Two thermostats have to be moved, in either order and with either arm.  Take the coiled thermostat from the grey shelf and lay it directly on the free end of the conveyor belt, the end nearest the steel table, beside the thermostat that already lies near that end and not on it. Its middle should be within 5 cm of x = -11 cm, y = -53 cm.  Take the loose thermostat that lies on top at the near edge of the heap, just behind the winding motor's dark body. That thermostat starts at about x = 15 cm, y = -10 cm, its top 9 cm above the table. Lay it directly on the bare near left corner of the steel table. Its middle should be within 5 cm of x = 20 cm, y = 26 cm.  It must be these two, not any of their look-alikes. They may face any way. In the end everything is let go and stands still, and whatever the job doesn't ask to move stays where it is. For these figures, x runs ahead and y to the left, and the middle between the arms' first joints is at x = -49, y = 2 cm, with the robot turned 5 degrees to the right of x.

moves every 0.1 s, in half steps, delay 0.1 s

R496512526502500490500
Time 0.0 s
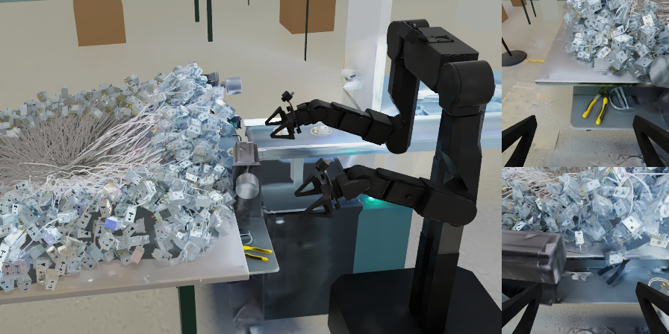C529 R520724731407534485484501599099e634737759 L539727617409538486484498599099e656738626

R492526551503500478500
R484526576506504477500
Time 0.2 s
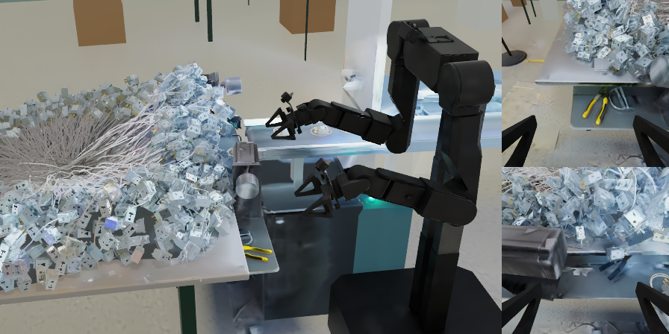C529 R521726732410540484483502599099e633737761 L539727617409538486484498599100e656738626

R479526582506506475500
R482526564506502477500
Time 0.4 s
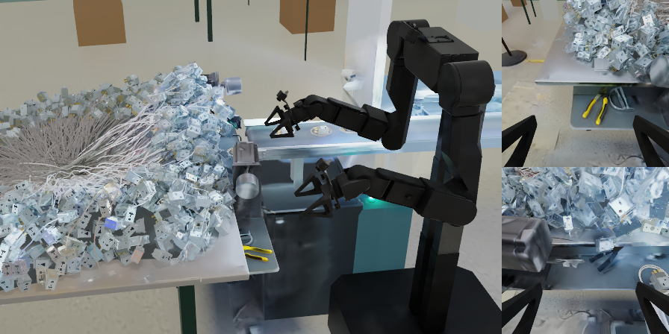C529 R520729740414548486485502599099e631736766 L539727617409538486484498599100e656738626

R482526566505502479500
R483530572504504474500
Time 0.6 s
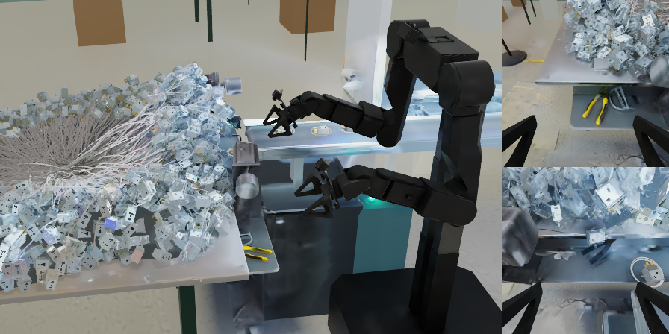C529 R519731745418556486484501599099e629734770 L539727617409538486484498599100e656738626

R483528570504504476500
R481526570503504478500
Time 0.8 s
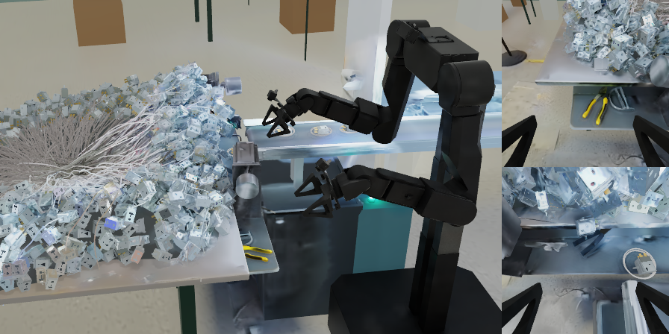C529 R518735753425564488485501599099e626732775 L539727617409538486484498599100e656738626

R483532572504504474500
R483530570506504477500
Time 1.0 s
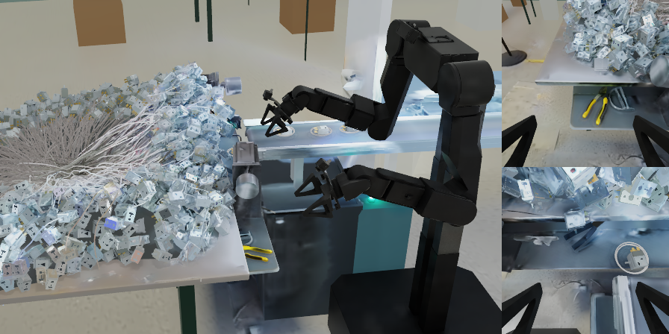C529 R517737758429570489485501599099e624730778 L539727617409538486484498599100e656738626

R483528570506504477500
R485532571502504474500
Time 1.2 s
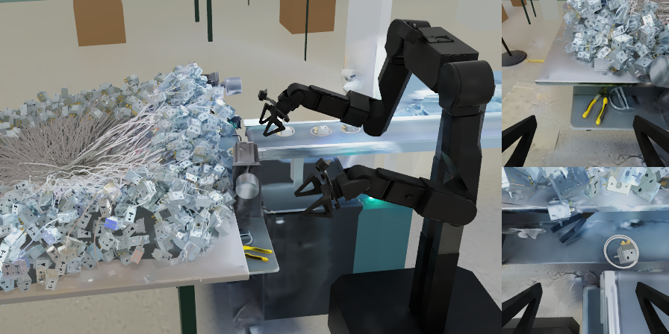C529 R516740764435576491486500599099e621728782 L539727617409538486484498599100e656738626

R483528568502504476500
R480536566504504474500
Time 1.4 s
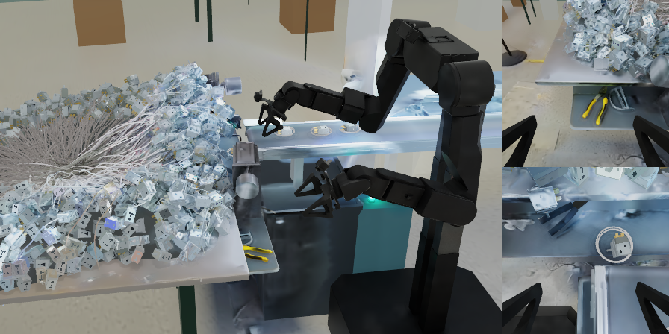C529 R515742770442581492486500599099e618725786 L539727617409538486484498599100e656738626

R477546559505504470500
R479540541502504476500e459466530
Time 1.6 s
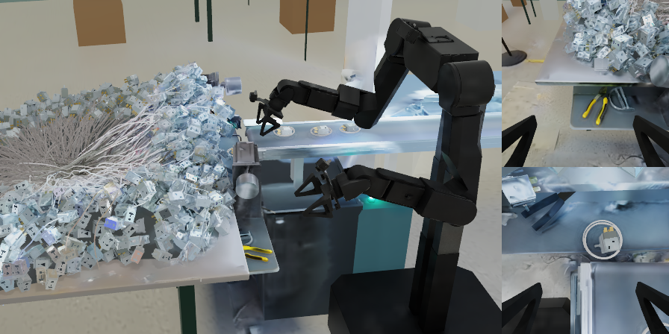C529 R513745776449586494488499599099e614723789 L539727617409538486484498599100e656738626

R474548524500502488500e466474521
R471558520
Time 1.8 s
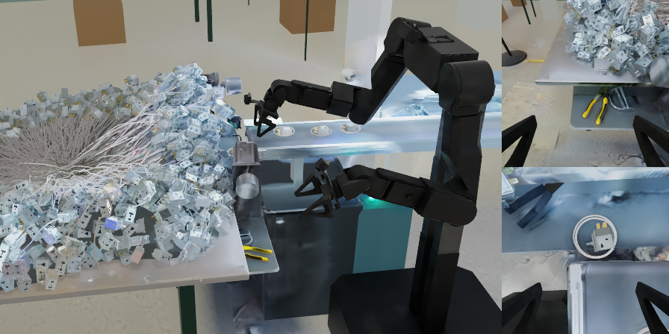C529 R510749780454589495488500599099e610720791 L539727617409538486484498599100e656738626

R474562514
R482544511
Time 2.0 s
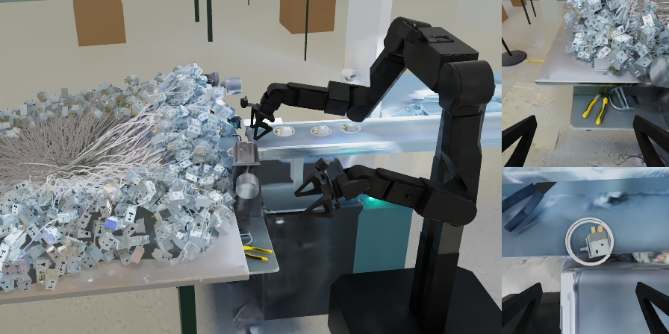C529 R507753782455589495488500599099e607718792 L539727617409538486484498599100e656738626

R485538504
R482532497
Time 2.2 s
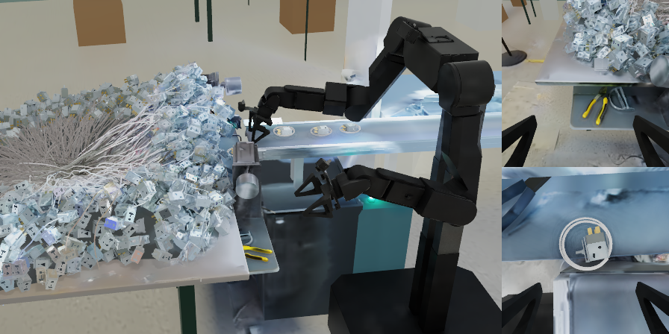C529 R506757783456589495489500599099e606718792 L539727617409538486484498599100e656738626

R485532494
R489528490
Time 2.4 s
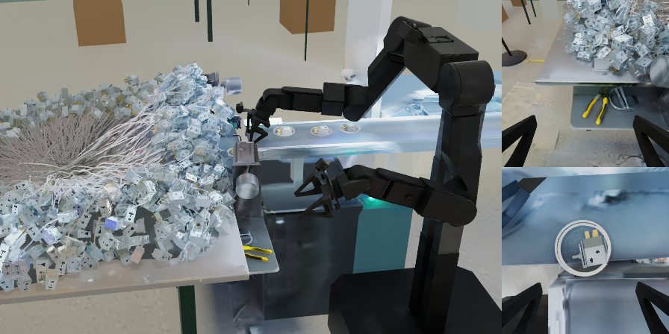C529 R504759784455589496489499599099e604717791 L539727617409538486484498599100e656738626

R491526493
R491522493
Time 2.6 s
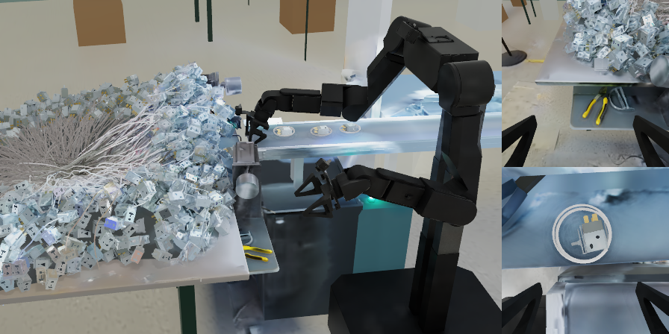C529 R503761783456590496489499599099e603717791 L539727617409538486484498599100e656738626

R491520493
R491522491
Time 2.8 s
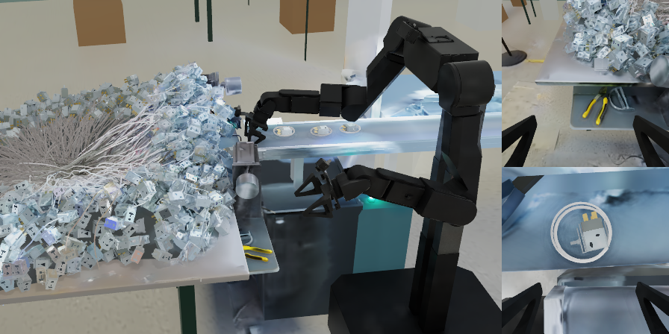C529 R502762784456590496489499599099e602717790 L539727617409538486484498599100e656738626

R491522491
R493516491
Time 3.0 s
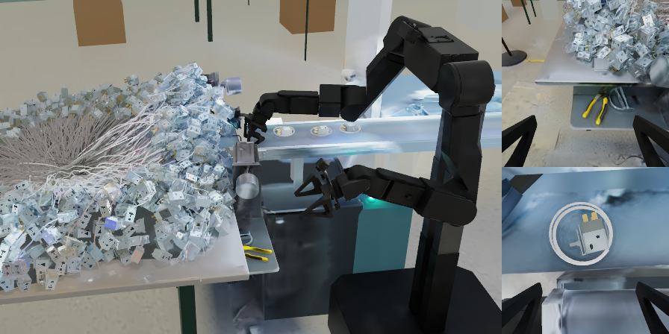C529 R501763783456590496489499599099e601717790 L539727617409538486484498599100e656738626

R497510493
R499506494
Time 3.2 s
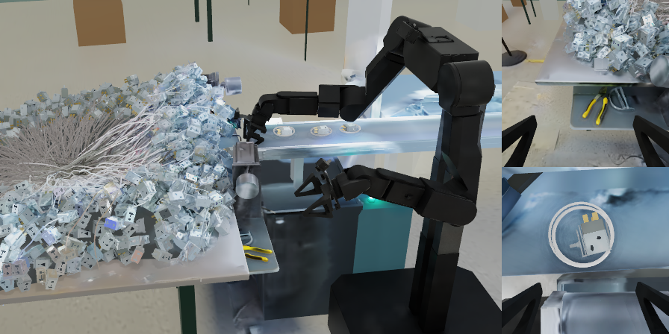C529 R501764783456590496489500599099e601717790 L539727617409538486484498599100e656738626

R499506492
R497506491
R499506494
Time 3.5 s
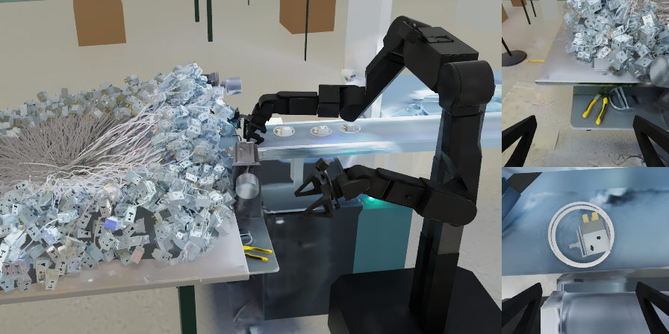C529 R501764783456590496489499599099e600717790 L539727617409538486484498599100e656738626

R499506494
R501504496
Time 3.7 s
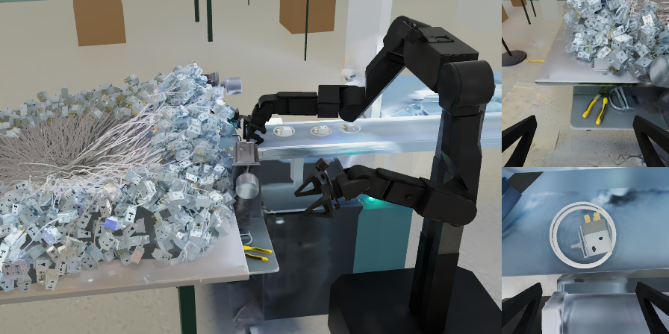C529 R501765783457590496489500599099e600717789 L539727617409538486484498599100e656738626

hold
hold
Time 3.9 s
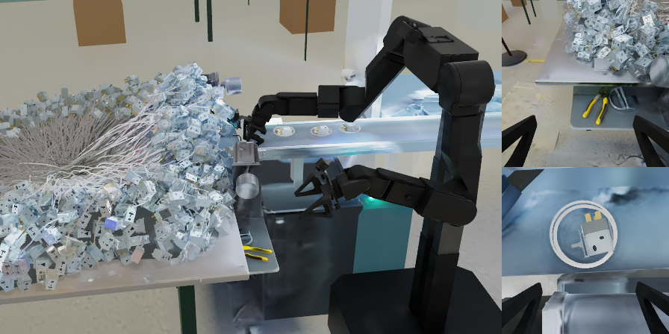C529 R501765782457590495489500599099e600717789 L539727617409538486484498599100e656738626

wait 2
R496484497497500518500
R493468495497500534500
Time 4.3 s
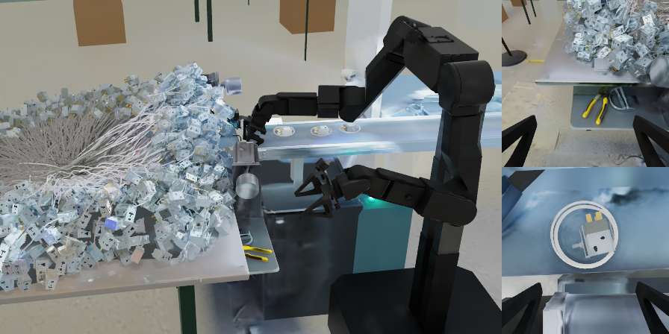C529 R499764782452587495489500599099e601718789 L539727617409538486484498599100e656738626

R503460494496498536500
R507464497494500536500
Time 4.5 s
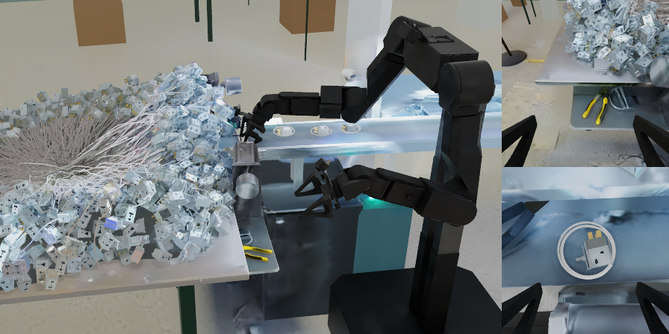C529 R498760781441580494488499599099e604719789 L539727617409538486484498599100e656738626

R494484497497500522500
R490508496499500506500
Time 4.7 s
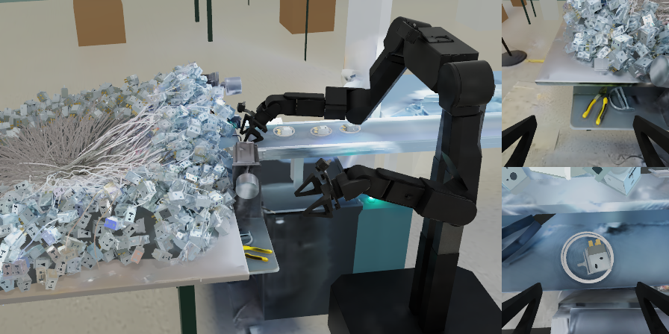C529 R497758781434575493488499599099e607720789 L539727617409538486484498599100e656738626

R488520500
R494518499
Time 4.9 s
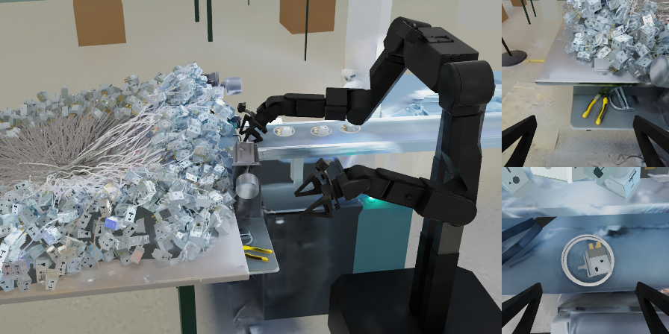C529 R496759781433574493488499599099e607720789 L539727617409538486484498599100e656738626

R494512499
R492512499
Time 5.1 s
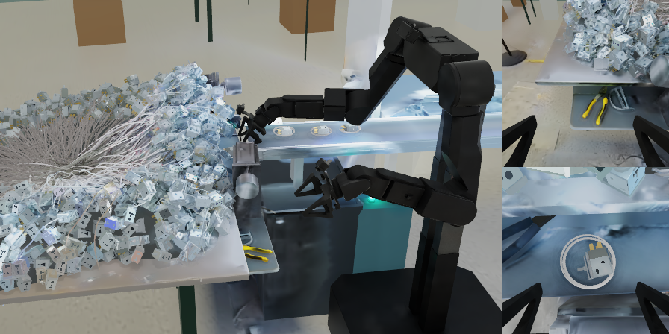C529 R496760781433574493488499599099e605720788 L539727617409538486484498599100e656738626

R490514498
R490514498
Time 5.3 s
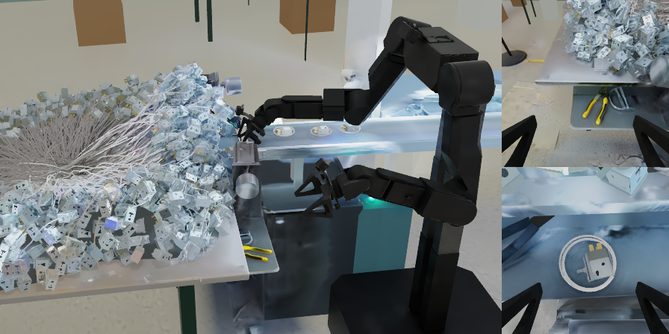C529 R495761781433574493488499599099e605720788 L539727617409538486484498599100e656738626

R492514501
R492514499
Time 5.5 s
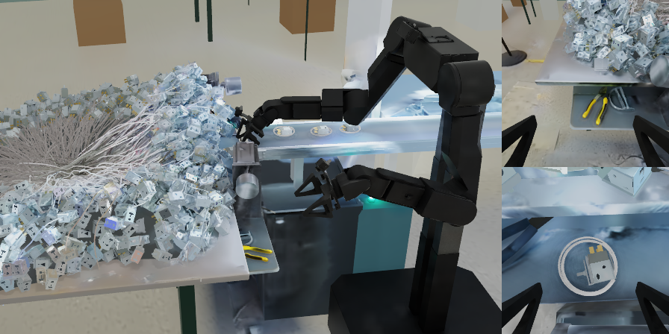C529 R493763780433574493488499599099e603720788 L539727617409538486484498599100e656738626

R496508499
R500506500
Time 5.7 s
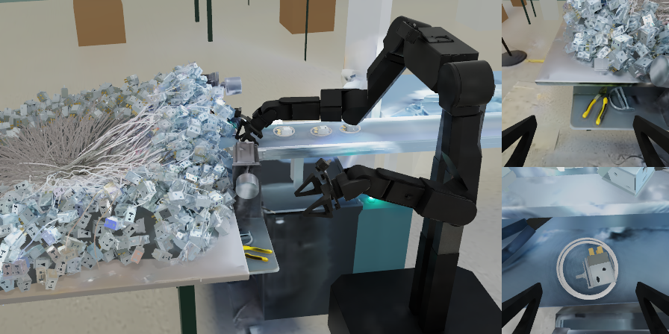C529 R493763780433574493489499599099e603720787 L539727617409538486484498599100e656738626

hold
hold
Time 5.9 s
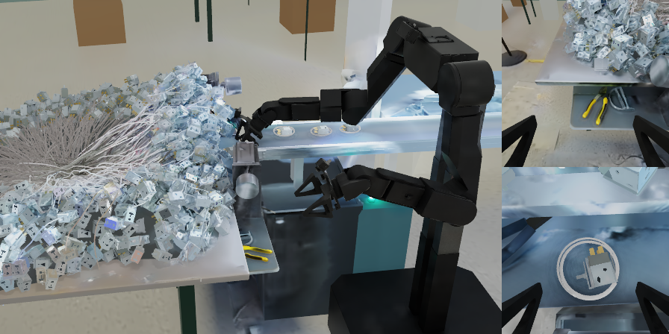C529 R493764780433574493489500599099e602720787 L539727617409538486484498599100e656738626

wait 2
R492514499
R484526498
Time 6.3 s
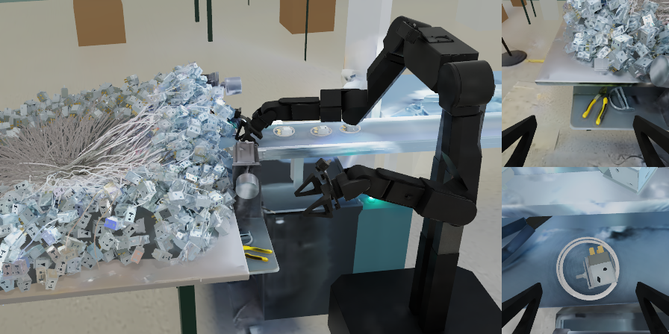C529 R492764780433574493488499599099e602719787 L539727617409538486484498599100e656738626

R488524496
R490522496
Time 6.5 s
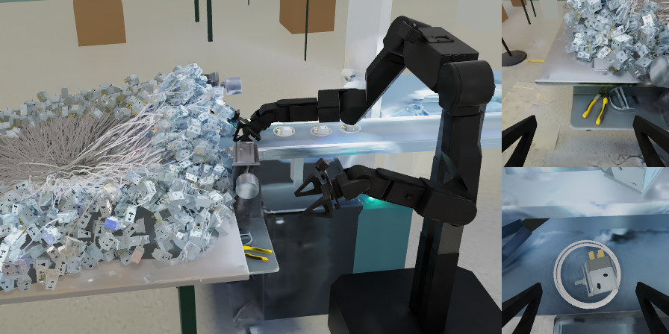C529 R491766780433574493488499599099e600719787 L539727617409538486484498599100e656738626

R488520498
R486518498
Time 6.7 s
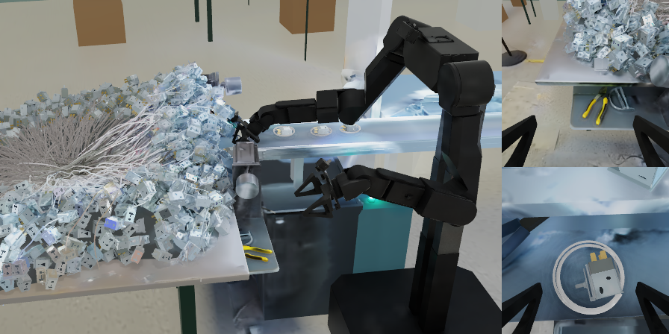C529 R489768780433574493488499599099e598718786 L539727617409538486484498599100e656738626

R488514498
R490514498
